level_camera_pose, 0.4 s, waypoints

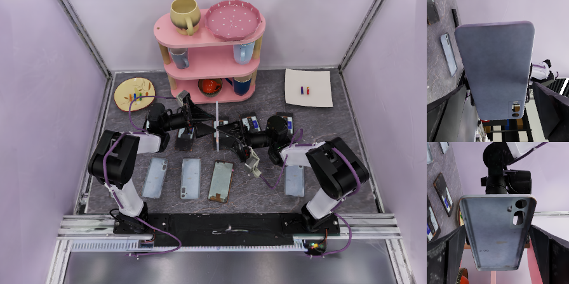R -7 788 426, -99 -1 -15, 1 -100 0, 80. L -42 788 482, 98 -1 21, 0 -100 -1, 85. Camera 989, -4 89 46, 100 4 0
R498697357401499485501400500080 L490697370598499521500400499085

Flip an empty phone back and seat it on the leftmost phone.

R498697357401499484501400502067 L491697369598499519500400497085
